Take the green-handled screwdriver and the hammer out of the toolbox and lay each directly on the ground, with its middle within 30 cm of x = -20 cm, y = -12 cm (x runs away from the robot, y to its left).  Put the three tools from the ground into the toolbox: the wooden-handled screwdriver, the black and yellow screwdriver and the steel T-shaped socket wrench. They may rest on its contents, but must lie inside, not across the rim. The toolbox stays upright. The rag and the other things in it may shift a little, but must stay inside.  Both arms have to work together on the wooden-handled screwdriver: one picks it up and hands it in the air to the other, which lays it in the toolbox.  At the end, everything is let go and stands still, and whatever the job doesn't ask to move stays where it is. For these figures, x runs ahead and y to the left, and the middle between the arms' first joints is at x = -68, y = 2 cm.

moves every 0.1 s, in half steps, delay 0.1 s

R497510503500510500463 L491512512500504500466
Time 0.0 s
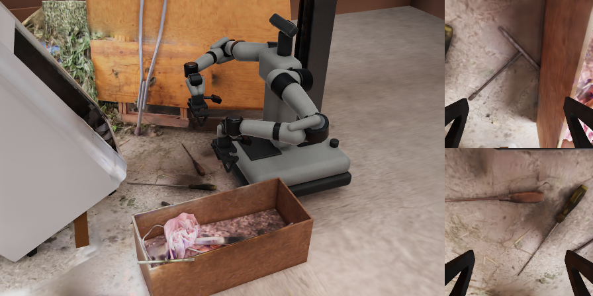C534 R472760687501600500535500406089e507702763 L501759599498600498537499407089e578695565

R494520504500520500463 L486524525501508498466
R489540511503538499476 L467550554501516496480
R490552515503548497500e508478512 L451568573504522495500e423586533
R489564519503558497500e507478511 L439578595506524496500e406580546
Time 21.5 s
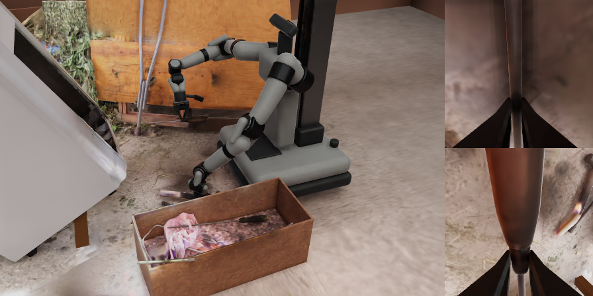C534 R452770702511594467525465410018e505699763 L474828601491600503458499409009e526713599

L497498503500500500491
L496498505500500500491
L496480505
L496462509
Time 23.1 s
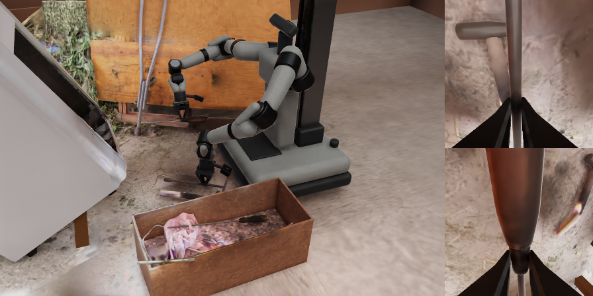C534 R452770702511594467525465410018e505699763 L481798616493600502480501402009e535690583

L500498494
L501500496
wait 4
L502482501
L504464501500496500491
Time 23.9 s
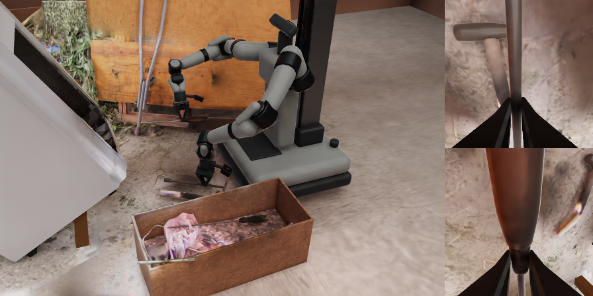C534 R452770702511594467525465410018e505699763 L481797615493600502480500402009e536689582

L506424502500494500491
L512394502497494501491
L513372500497494501491
L513368499497492503491
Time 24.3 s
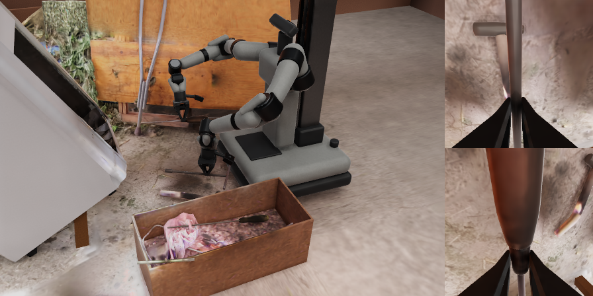C534 R452770702511594467525465410018e505699763 L483781617494600502485501401009e540679579

L519372488495490502491e555422484
L526376482496488500491e563428487
L539408448497484501491
L550436418495482502491
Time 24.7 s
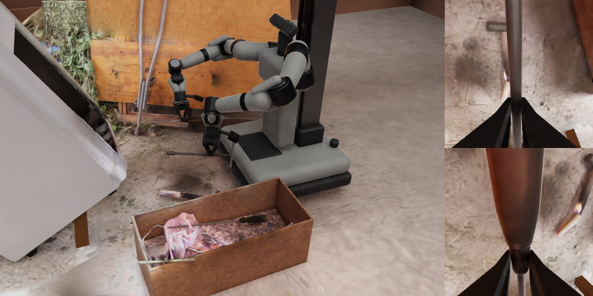C534 R452770702511594467525465410018e505699763 L488756616493600499492499400009e551664577

L562472391496476500491
L567490384496476500491
L570500383496478500491
L570500383496478500491
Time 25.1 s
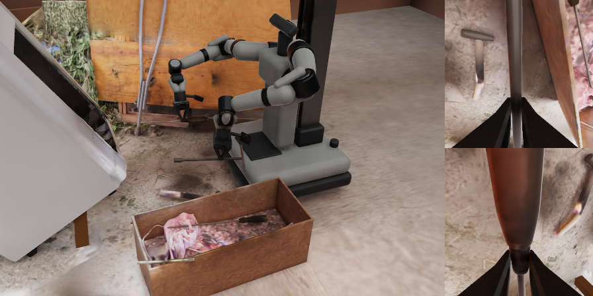C534 R452770702511594467525465410018e505699763 L500751595493600495507495400009e569656575

L568498382496478500491
L571502384496478499491
L571512384496476499491e558504500
L571518386496476499491e548508499
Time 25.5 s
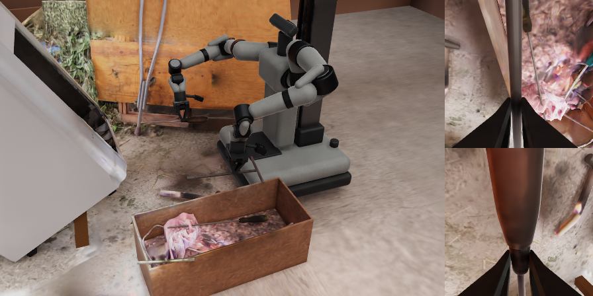C534 R452770702511594467525465410018e505699763 L513750572493599491522492403009e582654575

L564554409499482497491
L559584433501486498491
L532604465501492498491
L518610492
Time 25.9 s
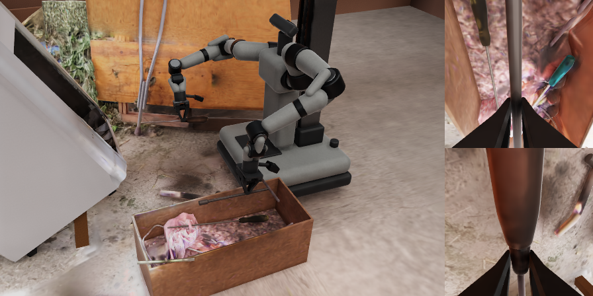C534 R452770702511594467525465410018e505699763 L524760555494599488534490406009e586657574

L505614504
L499612508
L504614508
L505616510
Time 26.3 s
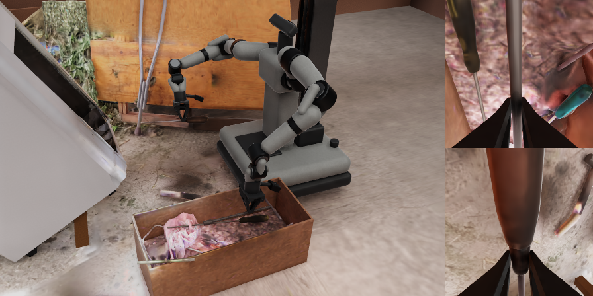C534 R452770702511594467525465410018e505699763 L526782553495599488535490407009e580667570

L504600512
L500582511
L493550506
L492532504
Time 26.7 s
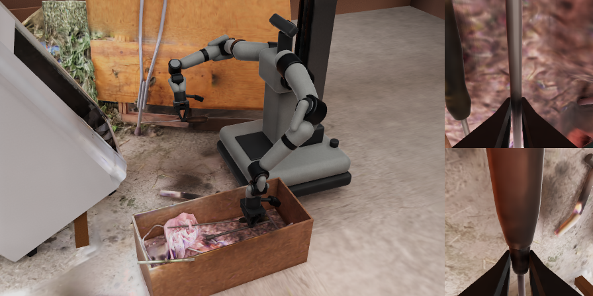C534 R452770702511594467525465410018e505699763 L528800554496599488534490407009e574678568

L492516504501502503520
L493508502499502502520
L494504500499502502517
L497504503
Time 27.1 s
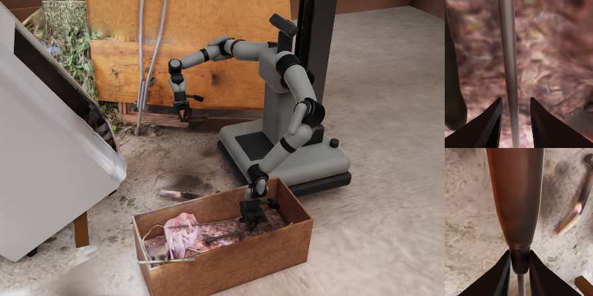C534 R452770702511594467525465410018e505699763 L527802555496599489534491407026e572680568

L497504503
L499504504
L499504502
hold
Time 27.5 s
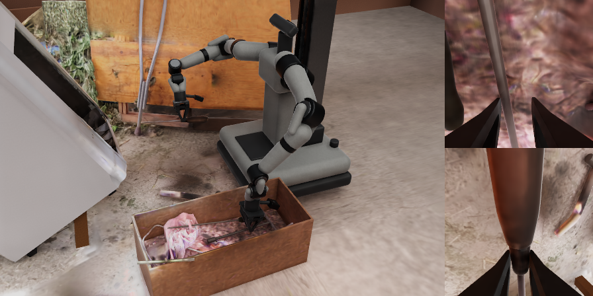C534 R452770702511594467525465410018e505699763 L526802555495599488534491406028e572680568

hold
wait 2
L499482502
L499464504
L493430495496502499514
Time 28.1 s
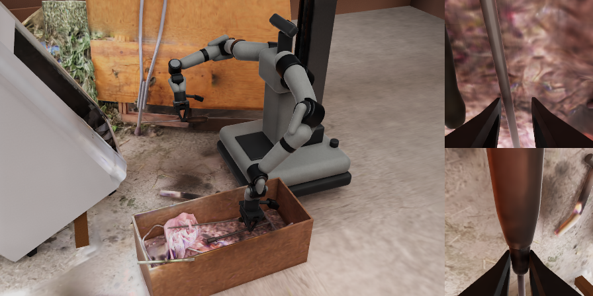C534 R452770702511594467525465410018e505699763 L525801555494599489533491406028e573679568

L494408481493504497514
L474422443479520492508
L458446412467532485500
L444468398461540483500
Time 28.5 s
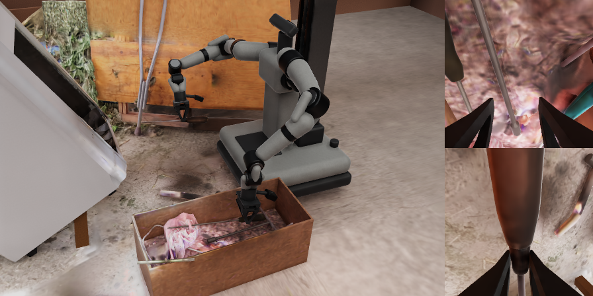C534 R452770702511594467525465410018e505699763 L521785545497597476520477405041e572672569

L437480406464544482500
L449488430473532486500
L467492458482520491500
L489498485493510495500
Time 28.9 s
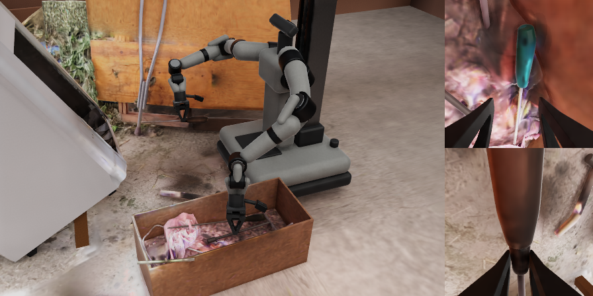C534 R452770702511594467525465410018e505699763 L511782530497590458497457410041e565676569

L500498496
L505498498
L505498498
L505498498
L505498498
L505498498
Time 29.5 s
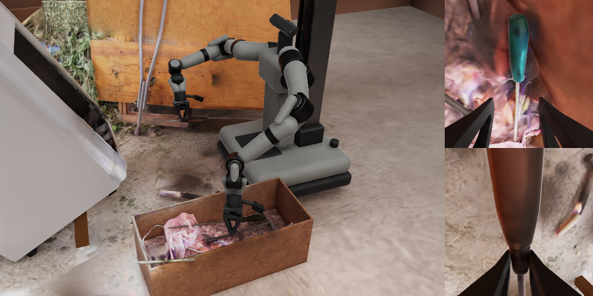C534 R452770702511594467525465410018e505699763 L509782529497590456493456410041e563676570

hold
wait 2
L502516494499498497500
L501528485500498496500
L500554477501496492500
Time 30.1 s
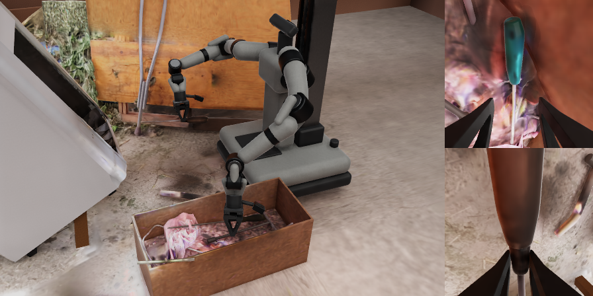C534 R452770702511594467525465410018e505699763 L510782527498589455494455411041e562678570

L500572478502496488500
L499572485502498490500
L498562493503500493500
L495542496e458526521
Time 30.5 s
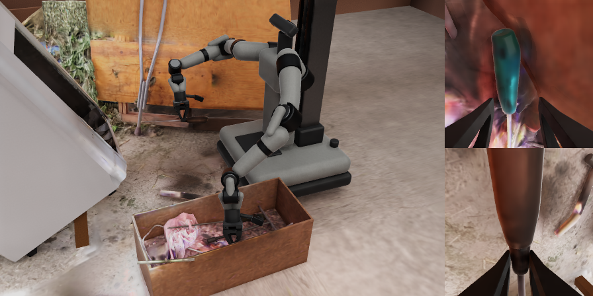C534 R452770702511594467525465410018e505699763 L511793520506589455493455411041e554687572

L494530498e463512520
L488512504503500503460
L479502505502500507460
L487502506500500504473
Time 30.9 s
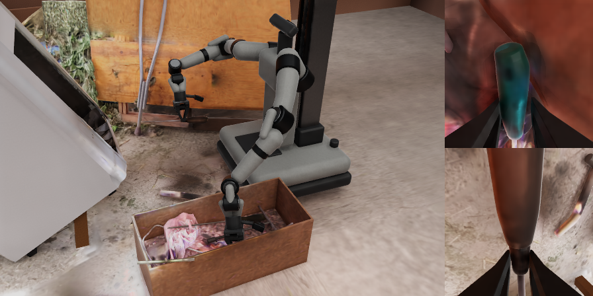C534 R452770702511594467525465410018e505699763 L513799519508589455492456411024e549691574

L490502505501500503479
L492502505501500503479
L492502505501502503479
L494488511502498505490
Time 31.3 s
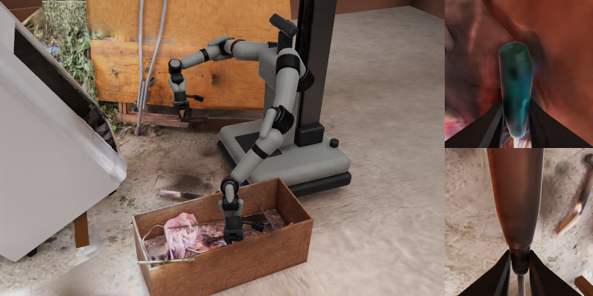C534 R452770702511594467525465410018e505699763 L512799519508589455492456411021e549689574

L498472516504494506490
L503438531509488505490
L515410533511482506490
L513390545514478509490
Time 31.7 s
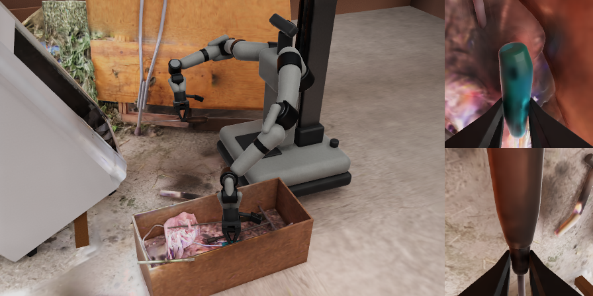C534 R452770702511594467525465410018e505699763 L510792528505593462499463407021e553683573

L511384551513474511490
L511392555513474511490
L512398554514476509490
L513426535511484506490
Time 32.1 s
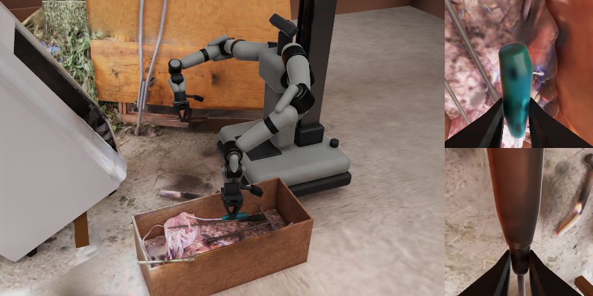C534 R452770702511594467525465410018e505699763 L509771541502597474517474405021e564668571

L510450519505490504490
L511478504502494501490
L515496501
L510500495
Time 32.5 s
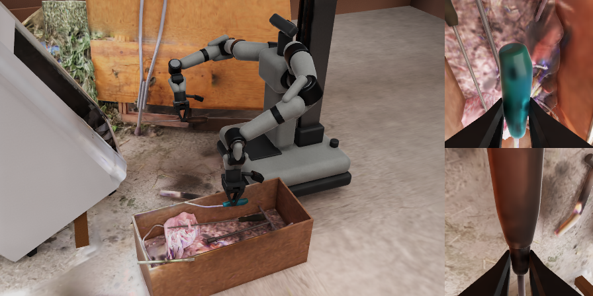C534 R452770702511594467525465410018e505699763 L510763546500598479524479405021e569662572

L510500495
L510500495
L510500495
L510500497
L505500498
hold
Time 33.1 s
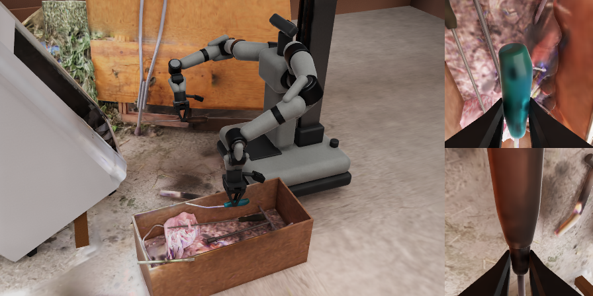C534 R452770702511594467525465410018e505699763 L511763545501598478524479405021e570661572

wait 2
L493498519
L485496535
L467490575504502500490
L452484604505504498490
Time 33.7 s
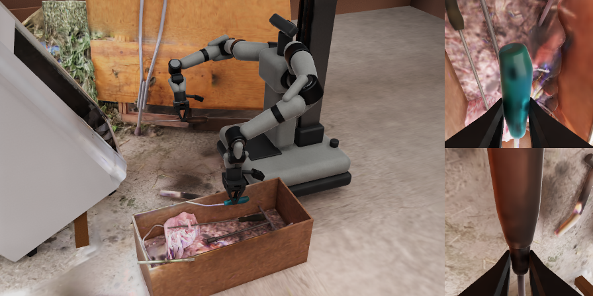C534 R452770702511594467525465410018e505699763 L510762550502598479525479406021e569661573

L440482627507506498490
L436482630506506500490
L440484627504506500490
L439484629504506500490e453510506
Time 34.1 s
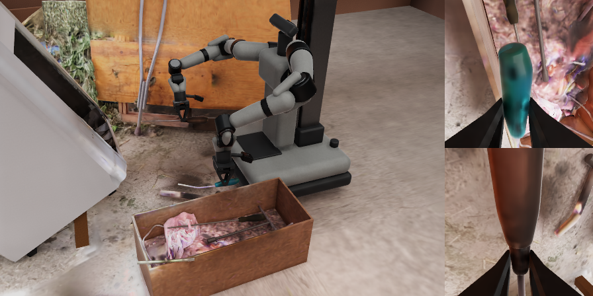C534 R452770702511594467525465410018e505699763 L501759573504599483523483404021e563660574

L438486631504504501490e448518506
L440492631506504500490
L446510632507504498490
L444522633507504498490
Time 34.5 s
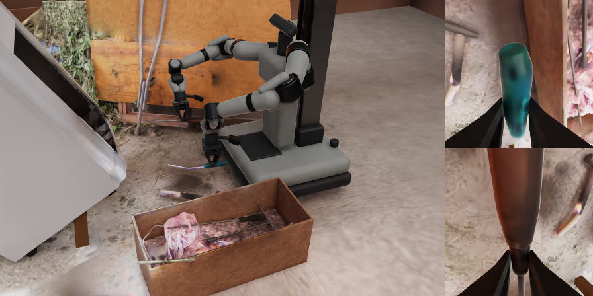C534 R452770702511594467525465410018e505699763 L489756598504599486520485403021e552662577

L448542628507504498490
L451556625507504498490
L456574618507504498490e423590533
L459584615507504498490e430600540
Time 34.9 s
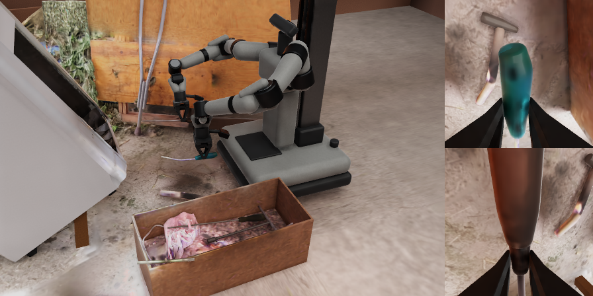C534 R452770702511594467525465410018e505699763 L478766625504599490517490402021e535674584

L465598604506502496490
L466602601506502496490
L467602594505504498490
L468602591506504500490
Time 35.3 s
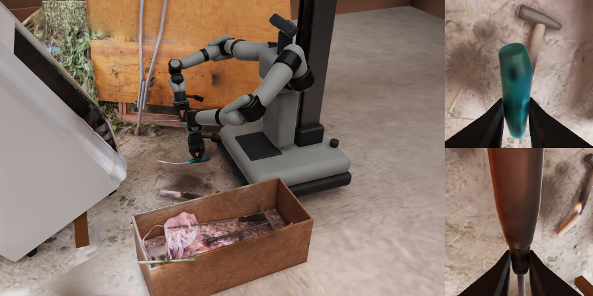C534 R452770702511594467525465410018e505699763 L471787641507599492516491402021e524693594

L478606575506502500490
L488610562506502500490e483590573
L495610543e490582571
L502612535
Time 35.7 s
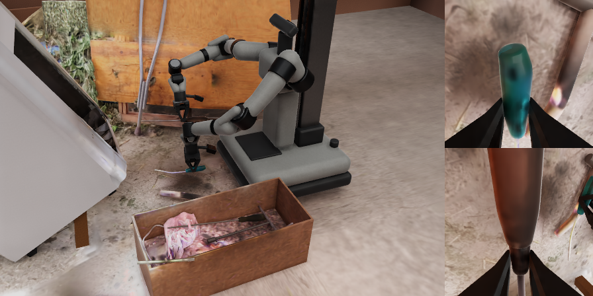C534 R452770702511594467525465410018e505699763 L466806649505600493516492402021e519707607

L506596530
L501576530
L500546530
L498524527
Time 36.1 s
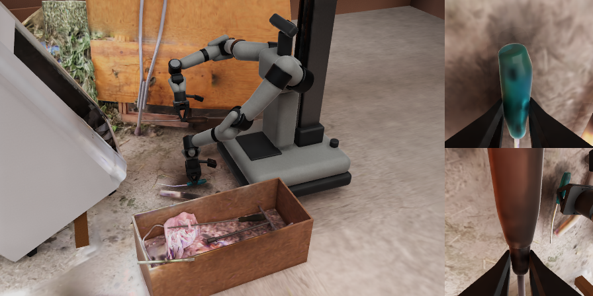C534 R452770702511594467525465410018e505699763 L467826650507600493516492402021e517716621

L498508523504502500520
L498502516503500499520
L498500510502500501517
L498500510
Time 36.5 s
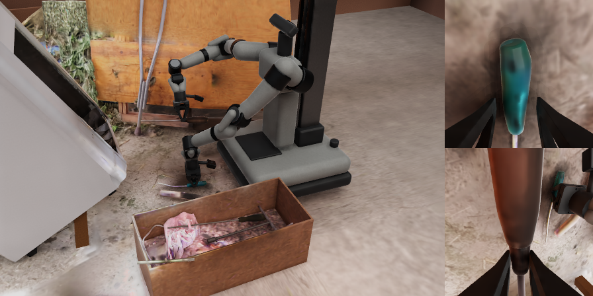C534 R452770702511594467525465410018e505699763 L466826652506600494515493401038e516716625

L499500508
L500500506
L500500506
L500500504
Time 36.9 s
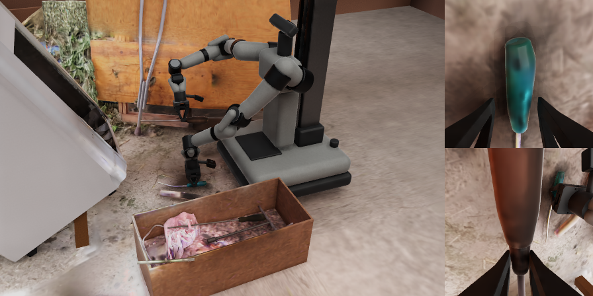C534 R452770702511594467525465410018e505699763 L466826653506600495515494401039e516716625

hold
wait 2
L499482502
L499462502
R505500481496500500490 L498428489499500502500
